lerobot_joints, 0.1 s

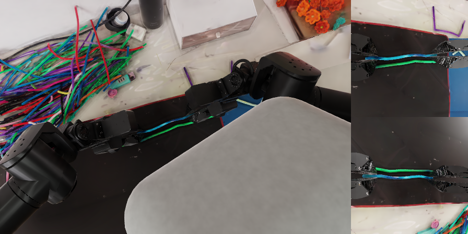R joints -14 -45 51 -128 10 49 56, 269 -47 34, -2 52 -86, 100 5 0, 4. L joints -18 60 -55 -128 6 41 -44, 268 101 30, -3 -52 -85, -100 6 0, 5. Camera 151 35 868, 15 -5 -99, -32 -95 0
{"right_j1.pos": -13.5, "right_j2.pos": -44.8, "right_j3.pos": 50.6, "right_j4.pos": -128.4, "right_j5.pos": 10.4, "right_j6.pos": 49.1, "right_j7.pos": 55.6, "right_grip.pos": 5, "left_j1.pos": -18.4, "left_j2.pos": 60.1, "left_j3.pos": -54.9, "left_j4.pos": -127.8, "left_j5.pos": 6.3, "left_j6.pos": 40.7, "left_j7.pos": -44.1, "left_grip.pos": 5}

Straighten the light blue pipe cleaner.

{"right_j1.pos": -10.5, "right_j2.pos": -45.4, "right_j3.pos": 48.2, "right_j4.pos": -127.8, "right_j5.pos": 10.6, "right_j6.pos": 49.1, "right_j7.pos": 54.5, "right_grip.pos": 0, "left_j1.pos": -16.8, "left_j2.pos": 59.0, "left_j3.pos": -54.6, "left_j4.pos": -128.1, "left_j5.pos": 6.6, "left_j6.pos": 44.0, "left_j7.pos": -41.1, "left_grip.pos": 0}
